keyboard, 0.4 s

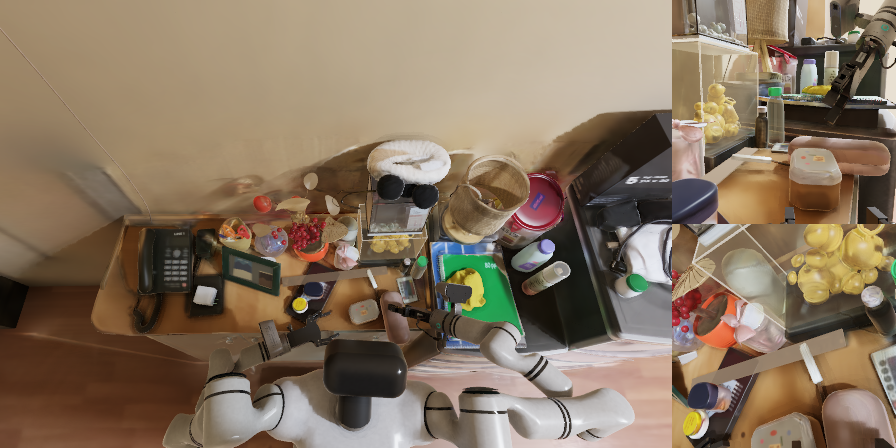R 189 1090 235, -54 75 38, 83 56 8, 64. L -20 1156 197, 91 18 38, 39 0 -92, 64. Camera 1190, 0 91 42, 100 0 0

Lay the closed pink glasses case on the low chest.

R> d7 r4 s19 i1 e11 j12 L> x1
